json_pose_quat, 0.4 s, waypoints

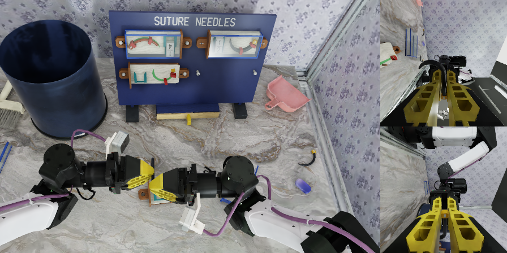R 225 1 201, -3 100 0, 1 0 100, 11. L 256 16 201, 3 -100 0, 1 0 100, 11. Camera -1 2 841, 51 -11 -85, -4 -99 11
{"right": {"position": [0.225, 0.001, 0.201], "rotation": [0.013, 0.006, -0.709, -0.705], "gripper": 0.011}, "left": {"position": [0.256, 0.016, 0.201], "rotation": [0.707, 0.707, 0.016, 0.007], "gripper": 0.011}}

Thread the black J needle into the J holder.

{"right": {"position": [0.224, 0.001, 0.200], "gripper": 0.000}, "left": {"position": [0.255, 0.025, 0.200], "rotation": [0.707, 0.707, 0.014, 0.003], "gripper": 0.027}}
